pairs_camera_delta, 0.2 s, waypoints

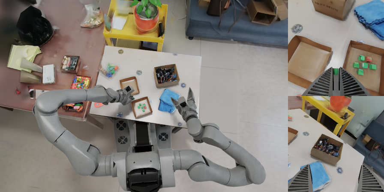R 234 -12 1140, -6 -56 83, 85 -47 -26, 119. L -86 12 1323, 34 3 94, 59 77 -24, 13. Camera 1329, -1 -31 -95

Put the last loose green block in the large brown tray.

L: position x=+47 y=+58 z=-24 rotation rx=-0.4 ry=+2.5 rz=+6.1 grip=-3
